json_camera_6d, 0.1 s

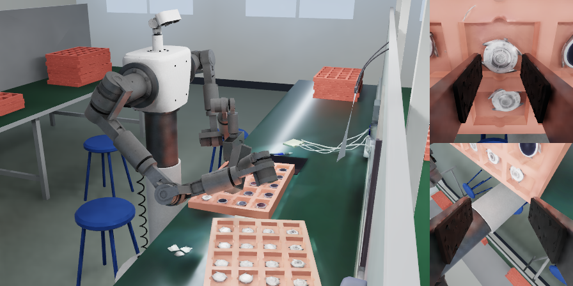R 30 132 1743, -38 29 88, -23 89 -39, 52. L 91 136 2021, 6 95 32, -36 32 -88, 34. Camera 888, 0 -94 -34
{"right": {"position": [0.030, 0.132, 1.743], "rotation": [0.896, 0.348, 0.274, -0.228, 0.893, -0.388], "gripper": 0.052}, "left": {"position": [0.091, 0.136, 2.021], "rotation": [0.933, 0.064, -0.355, -0.356, 0.315, -0.880], "gripper": 0.034}}

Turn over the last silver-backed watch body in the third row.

{"right": {"position": [0.031, 0.132, 1.743], "rotation": [0.896, 0.349, 0.273, -0.229, 0.893, -0.388], "gripper": 0.051}, "left": {"position": [0.090, 0.143, 2.027], "rotation": [0.936, 0.070, -0.346, -0.349, 0.325, -0.879], "gripper": 0.034}}
